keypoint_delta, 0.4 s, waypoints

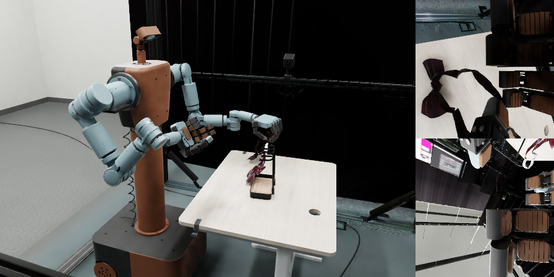R 9 463 1328, 92 -34 -16, -11 16 -98, 78, tips -76 -63 115, -94 -153 119, -71 -165 115, -14 -82 61, 5 -92 53. L 327 630 1671, 3 100 -5, 94 -4 -35, 4, tips -68 86 95, -66 100 99, -41 102 93, -12 82 60, 8 92 53. Camera 766, 0 34 94, 100 0 0

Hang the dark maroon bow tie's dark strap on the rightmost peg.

R500500500500499504499501496t500499500i500500500m500500500r500500500l500500500 L488399475498500505507499504t500500500m500500500r500500500l500500500
